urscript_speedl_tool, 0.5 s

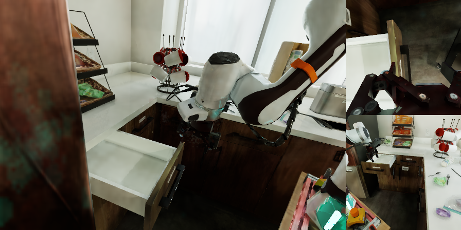R 122 356 512, -2 96 28, 90 13 -41, 88. Camera 389, 5 42 91, 99 -12 0

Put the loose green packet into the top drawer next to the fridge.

speedl(in_tool([0.382, -0.077, 0.084, -0.27, 0.01, 0.89]), a=5)
rq_move(0)
